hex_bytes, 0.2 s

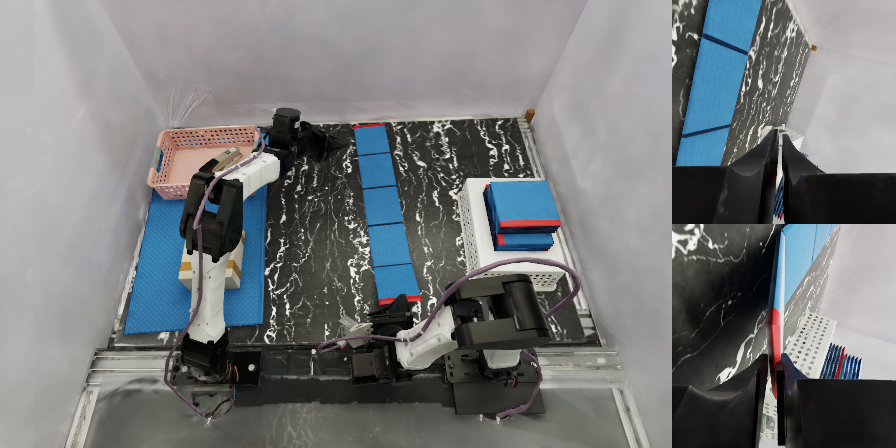R 103 913 342, -7 38 92, -5 -93 37, 8. L -27 818 750, 61 45 65, 30 -90 33, 0. Camera 960, -4 85 52, 100 5 0

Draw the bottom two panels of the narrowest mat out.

7528057F880280780DFFF8008007FD800800800FFF
